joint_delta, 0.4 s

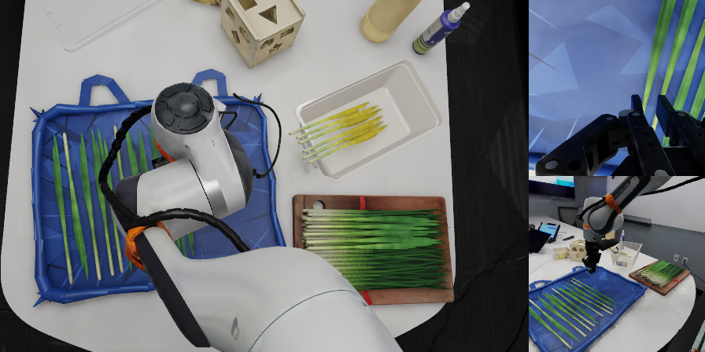R joints 13 29 9 -109 -3 140 4, 587 243 108, 0 4 -100, -33 94 4, 20. Camera 435 198 853, 17 -15 -97, -1 -99 15

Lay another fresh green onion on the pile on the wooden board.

R558643461637481496611499
